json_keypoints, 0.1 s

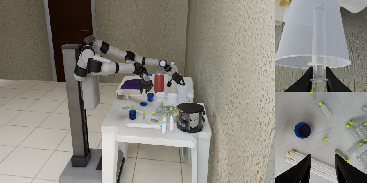R 405 -116 226, -15 39 -91, 93 36 0, 34. L 719 220 188, 69 17 -71, -23 97 1, 19. Camera 515 -1759 832, -9 94 -34, 100 9 0
{"right": {"points": [422.8, -163.3, 335.0, 379.7, -126.1, 225.9, 430.4, -106.5, 226.1]}, "left": {"points": [636.1, 199.7, 272.7, 714.0, 239.3, 188.2, 723.1, 201.5, 187.8]}}

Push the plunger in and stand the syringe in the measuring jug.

{"right": {"points": [422.7, -163.4, 335.0, 378.3, -126.6, 226.0, 431.9, -105.8, 226.3]}, "left": {"points": [637.8, 196.1, 262.5, 716.5, 230.8, 177.3, 723.6, 199.1, 177.2]}}
